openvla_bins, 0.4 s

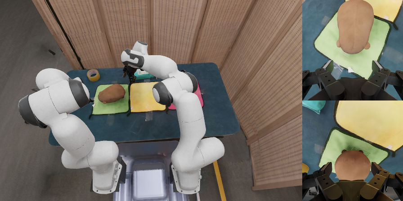R -187 -153 1278, -40 67 63, 51 73 -45, 85. L -438 -30 1206, 41 24 88, 51 74 -44, 85. Camera 1149, -1 -52 -86

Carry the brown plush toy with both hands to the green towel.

128 128 128 128 128 128 255 128 128 128 128 128 128 255
